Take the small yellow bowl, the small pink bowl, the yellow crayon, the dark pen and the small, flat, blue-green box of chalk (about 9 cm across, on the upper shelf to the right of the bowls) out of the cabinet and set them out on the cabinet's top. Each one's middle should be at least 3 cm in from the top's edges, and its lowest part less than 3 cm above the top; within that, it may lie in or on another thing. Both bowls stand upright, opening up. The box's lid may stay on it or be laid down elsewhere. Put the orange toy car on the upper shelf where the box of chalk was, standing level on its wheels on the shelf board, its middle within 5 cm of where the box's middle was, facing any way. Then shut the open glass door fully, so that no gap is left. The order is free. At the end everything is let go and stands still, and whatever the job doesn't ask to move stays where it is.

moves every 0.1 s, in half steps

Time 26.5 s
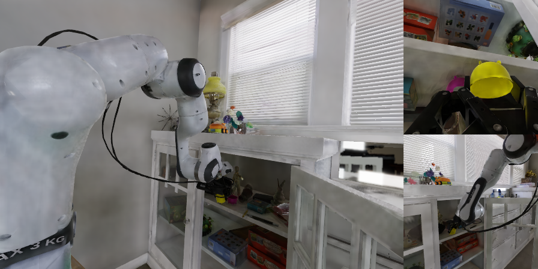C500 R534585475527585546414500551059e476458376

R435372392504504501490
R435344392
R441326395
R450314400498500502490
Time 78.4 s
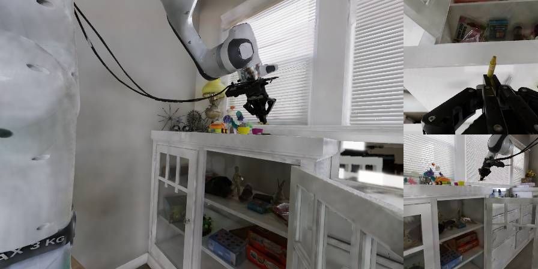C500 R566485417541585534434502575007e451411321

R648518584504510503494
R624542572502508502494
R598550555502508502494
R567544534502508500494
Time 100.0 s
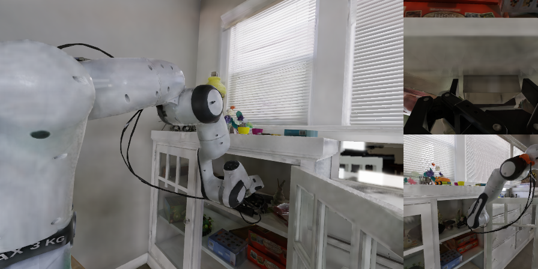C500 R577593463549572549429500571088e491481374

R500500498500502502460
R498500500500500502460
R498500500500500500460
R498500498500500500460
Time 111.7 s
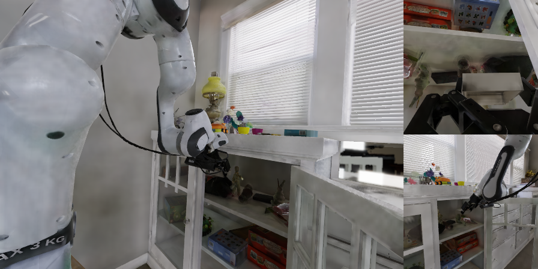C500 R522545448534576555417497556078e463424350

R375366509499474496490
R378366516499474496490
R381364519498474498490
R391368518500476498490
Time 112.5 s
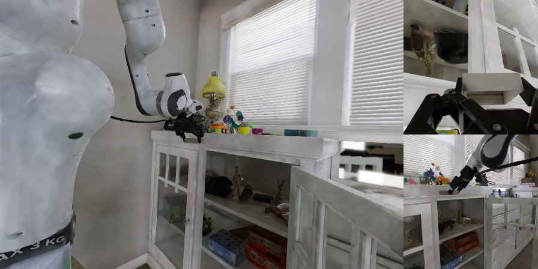C500 R489509461520575563405501530078e445412329

R444354568503490505490
R471368599503494505490
R494388623
R518422647501502504490
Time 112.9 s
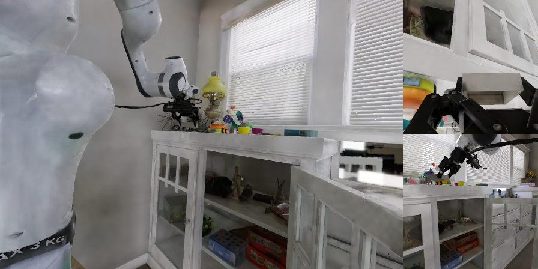C500 R483489474517574565403501524078e444411328

R536450668
R548482674499504504490
R552502675
R547522654500506502490
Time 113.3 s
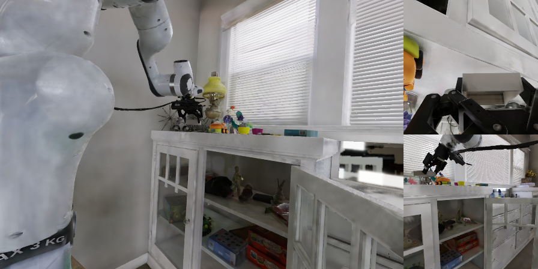C500 R488485495516575564403502522078e449417343

R541534633502506502490
R530542598502506502490
R520542572502506502490
R512536547502506502490
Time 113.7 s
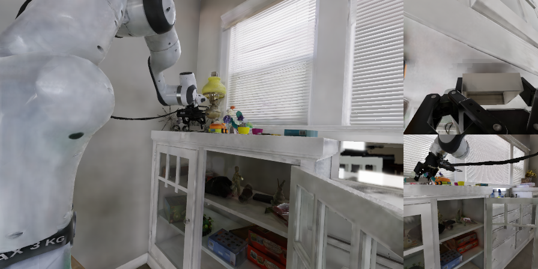C500 R493494508516576563402503522078e454425357

R507530532504506503490
R503512521506508503490
R502502514506508503490
R500502510504508503490
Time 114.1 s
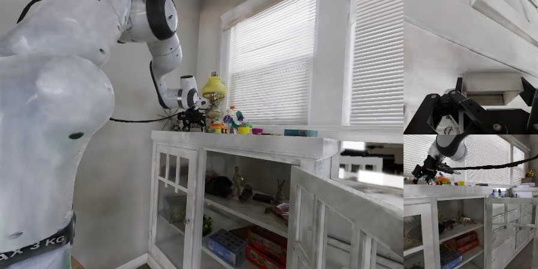C500 R493496510516576563402502522078e455427359

R500502510504506503490
R500502510504506503490
R500502510504506503490
R500502510504506503490
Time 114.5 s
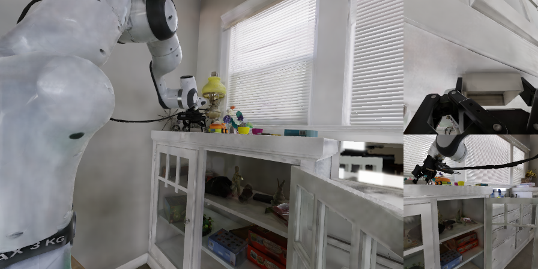C500 R493496510516576563403502523078e455427359

R501502508504504501490
R501502506
R501502504
hold
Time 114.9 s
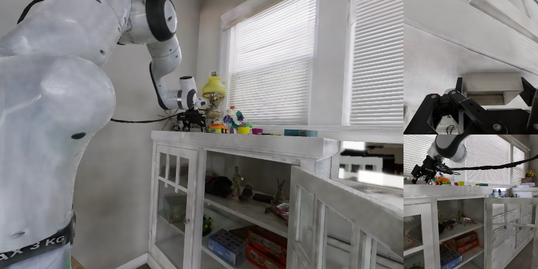C500 R493496511517575564403501524078e454427360

hold
hold
hold
R500502498498500500514
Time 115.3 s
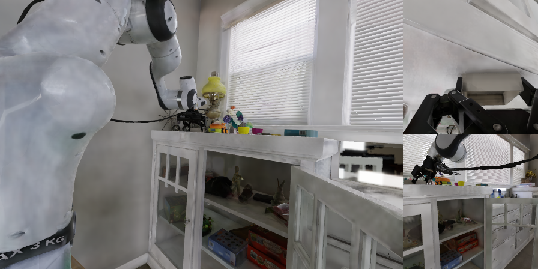C500 R493496511517575564403501525078e454427360

R500502498498500500512
R500502498500500500512
R500500498500500500506
R500492500
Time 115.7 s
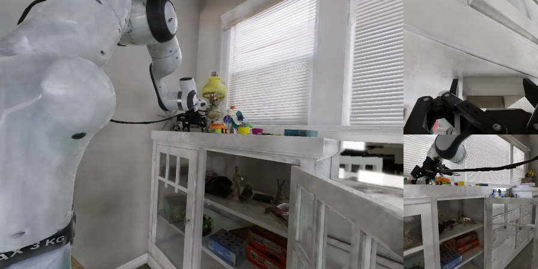C500 R493498511517575564403501524089e454428361

R500490498
R500490498
R500492498
R501494496
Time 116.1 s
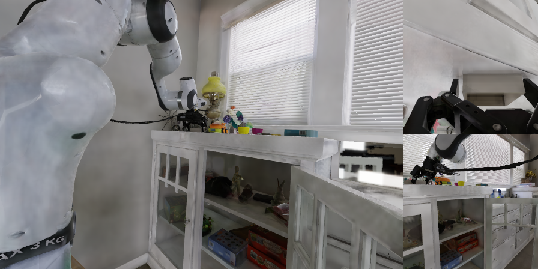C500 R493497512517575564403501524089e454428361

R499496496
R499498496
R497486491
R496474489
R493452479
R491436468
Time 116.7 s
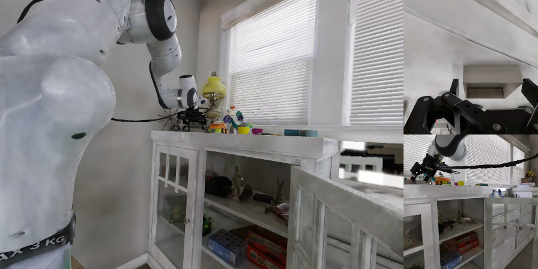C500 R493492511518573566403501525089e454426359

R494418440496504501500
R496406416496508501500
R517402387498518502500
R535404366498526502500
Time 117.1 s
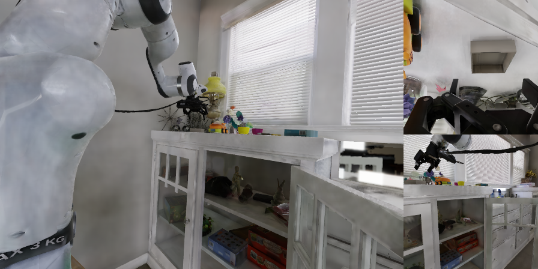C500 R495477504521572566404501530089e451421350

R563426354498532502500
R582448350497536504500
R596484364497536504500
R603512382497536506500
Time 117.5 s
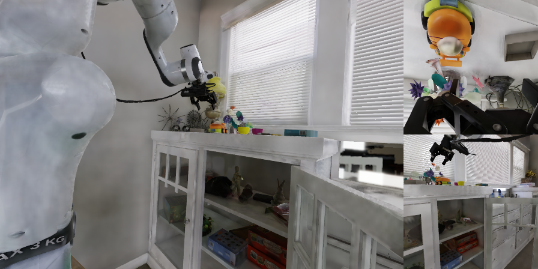C500 R510466486533571562411501547089e449414337

R586542423497528506500
R568562459497518504500
R535554486497510504500
R512538500
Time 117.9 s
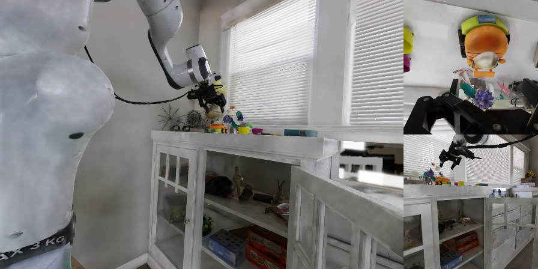C500 R520471478538573557417500556089e450414335

R501522506
R499512506
R497508504
R497506504
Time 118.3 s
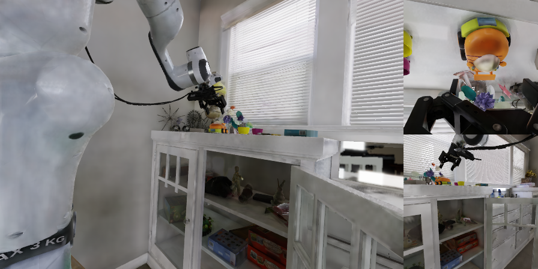C500 R521472479538573557417499556089e451414336

R498506502
R500506500
hold
hold
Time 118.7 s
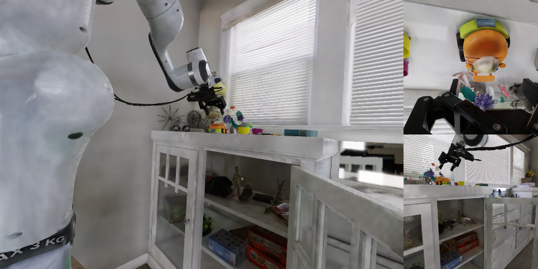C500 R520473479538573557417499556089e451414336

hold
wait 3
R506526511
R513546520502498500500
R518556523
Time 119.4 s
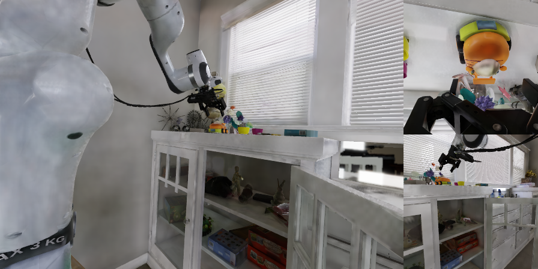C500 R521476480538572558417499556089e451415338

R520560528
R518552525
R514540525
R512528522
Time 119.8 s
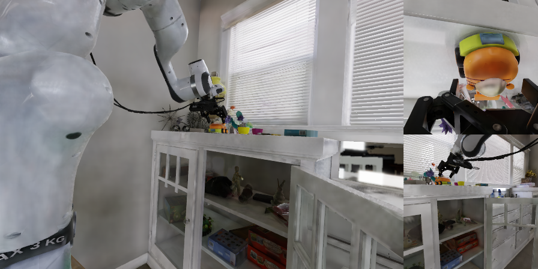C500 R523485482537573558417499555089e454417342

R511520520
R511514520
R513512520
R513510520
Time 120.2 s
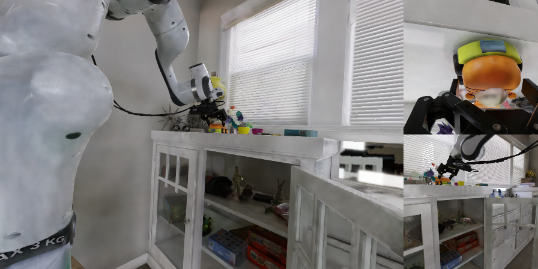C500 R523489483537573558416499555089e454418344

R515510521
R515508519
R513504516
R512500514
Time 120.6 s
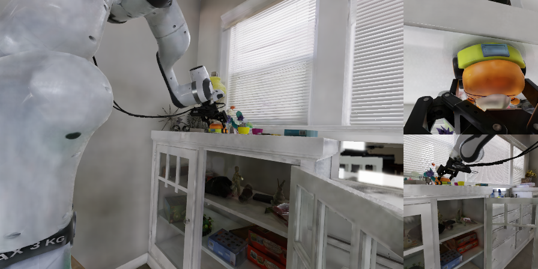C500 R524491484537573558416499555089e455419346

R510496514
R508494512
R506496511
R505498507
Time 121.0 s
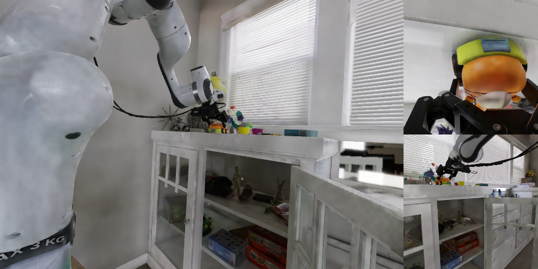C500 R525490486537572558416499555089e455419347

R504500503
hold
hold
R496500497
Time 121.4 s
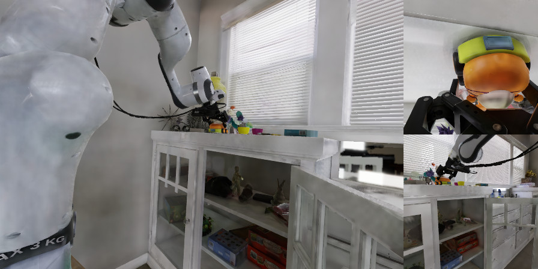C500 R526490486538572558417499555089e456420347

R496500497
R496500497
R494500497
R496500497
R496500497
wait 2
